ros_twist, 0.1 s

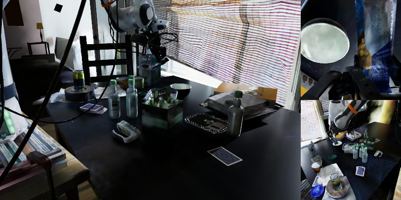R 765 70 194, 39 -4 -92, 24 97 7, 36. Camera -100 -738 391, 66 68 -33, 72 -70 0

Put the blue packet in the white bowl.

twist: {linear: {x: 0.023, y: -0.070, z: -0.006}, angular: {x: -0.10, y: -0.10, z: 0.42}}
gripper: {position: 0.000}
